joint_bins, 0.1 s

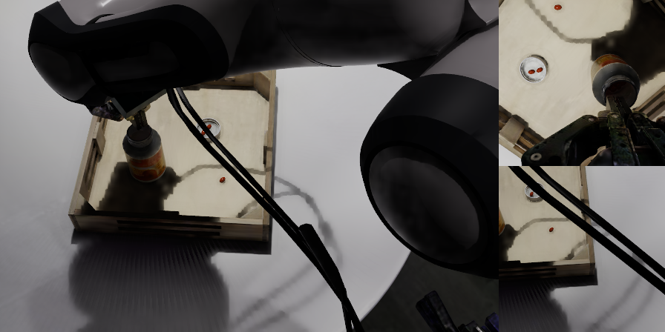R joints 3 40 9 -88 -7 125 8, 697 123 115, 1 -1 -100, -11 99 -1, 5. Camera 160 278 806, 47 -30 -83, -54 -84 0

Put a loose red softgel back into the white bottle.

128 128 128 128 128 128 128 0
